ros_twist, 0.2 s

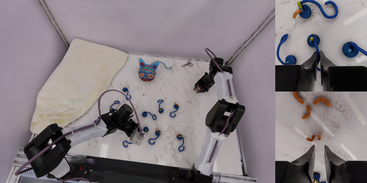R 497 -385 32, 20 -2 -98, -68 -72 -12, 19. L 224 -38 37, -13 -76 -64, -81 46 -38, 5. Camera 54 -30 864, 44 2 -90, 6 -100 1

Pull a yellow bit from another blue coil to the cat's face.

right_twist: {linear: {x: -0.082, y: 0.112, z: 0.052}, angular: {x: 0.04, y: 0.13, z: -0.01}}
right_gripper: {position: 0.020}
left_twist: {linear: {x: 0.000, y: 0.000, z: 0.000}, angular: {x: 0.00, y: 0.00, z: 0.00}}
left_gripper: {position: 0.000}
